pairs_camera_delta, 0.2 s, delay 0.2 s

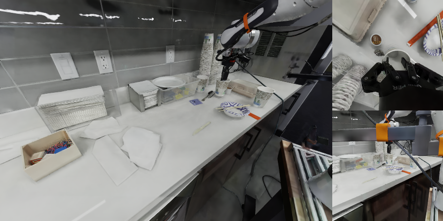R 387 -194 850, -1 84 54, -30 51 -80, 50. Camera 402, 1 -84 -54

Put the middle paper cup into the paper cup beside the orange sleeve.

position x=+4 y=-8 z=-11 rotation rx=-0.4 ry=+0.6 rz=-0.2 grip=-1
